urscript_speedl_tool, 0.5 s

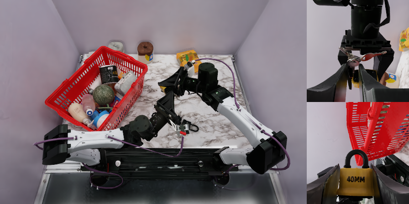R 50 614 426, -88 25 40, 27 96 0, 47. L 83 581 351, 71 -19 68, 29 96 -4, 16. Camera 932, 1 87 49, 100 -1 0

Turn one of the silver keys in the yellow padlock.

speedl(in_tool([0.000, -0.004, 0.000, 0.02, -0.02, -0.02]), a=5) # right
rq_move(255) # right
speedl(in_tool([0.002, 0.048, -0.001, 0.01, 0.00, 0.01]), a=5) # left
rq_move(255) # left
